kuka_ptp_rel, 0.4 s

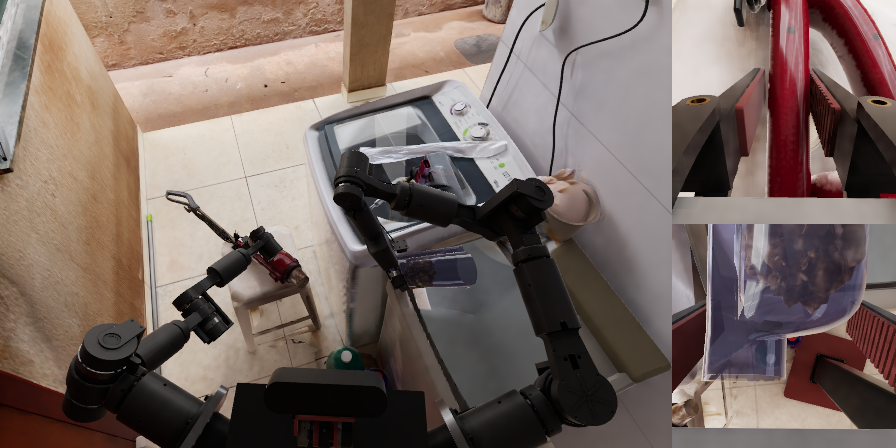R joints 13 75 27 -72 90 129 156, 350 -160 90, 3 -39 -92, -96 -27 8, 82. L joints 32 96 -73 -22 0 65 -92, 664 366 -382, 31 26 -91, 76 -65 7, 30. Camera -136 -19 1014, 57 3 -82, 5 -100 0

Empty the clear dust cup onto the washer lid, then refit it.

R: PTP_REL {A1 -1.24, A2 -15.16, A3 3.94, A4 -8.52, A5 10.21, A6 -6.42, A7 2.94}
R: GRIP(41.7)
L: GRIP(0.0)
